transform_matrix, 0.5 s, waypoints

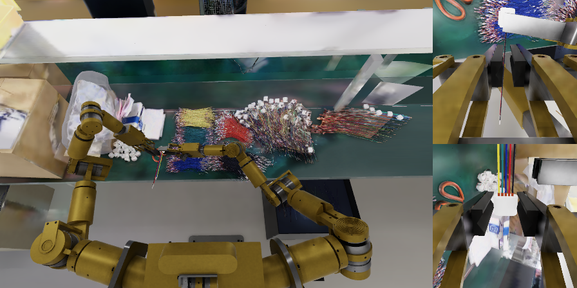R 486 237 190, 20 91 -37, 2 37 93, 28. L 454 265 231, -3 -36 -93, -4 -93 36, 9. Camera -14 -48 1226, 46 2 -89, -1 -100 -2
right matrix: -0.980 0.025 0.195 0.486 0.190 0.375 0.907 0.237 -0.051 0.927 -0.372 0.190; gripper: 0.028
left matrix: 0.999 -0.044 -0.029 0.454 -0.051 -0.930 -0.364 0.265 -0.011 0.365 -0.931 0.231; gripper: 0.009

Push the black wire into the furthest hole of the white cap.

right matrix: -0.981 0.026 0.190 0.483 0.186 0.372 0.909 0.238 -0.047 0.928 -0.370 0.192; gripper: 0.000
left matrix: 0.999 -0.042 -0.028 0.456 -0.050 -0.929 -0.367 0.269 -0.011 0.368 -0.930 0.280
